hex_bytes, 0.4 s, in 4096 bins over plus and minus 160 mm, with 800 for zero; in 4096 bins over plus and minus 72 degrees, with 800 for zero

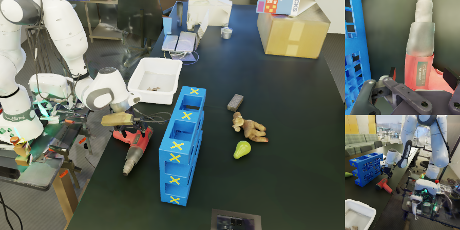R -167 953 1002, 24 97 -5, -94 25 23, 89. Camera 1062, 0 64 77, 100 0 0

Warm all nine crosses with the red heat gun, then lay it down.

801810A15803807816011
